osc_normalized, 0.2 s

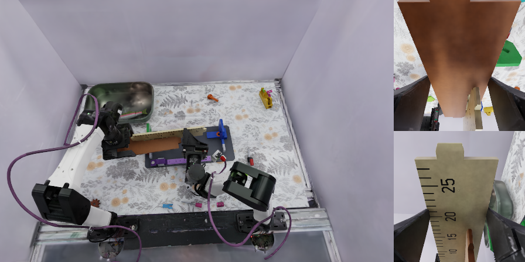R 326 -11 190, 99 -12 8, 8 2 -100, 80. L 292 216 183, 9 0 -100, 99 13 9, 80. Camera -81 -27 966, 48 -3 -88, -4 -100 1

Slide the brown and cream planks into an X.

[-0.002, 0.004, 0.003, -0.012, 0.003, 0.110, 0.16, -0.010, 0.003, -0.005, -0.034, 0.003, -0.001, 0.17]
